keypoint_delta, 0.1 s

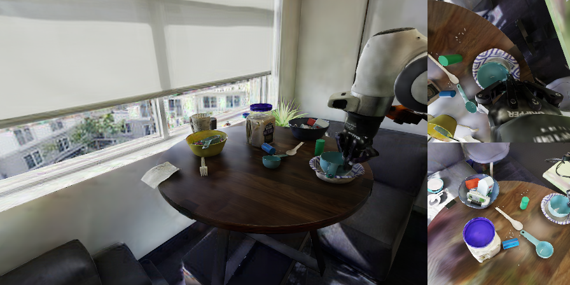R 363 318 546, -3 99 14, 19 15 -97, 4. Camera 374, -3 37 93, 100 7 0

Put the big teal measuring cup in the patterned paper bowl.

R500500500501501496500500504
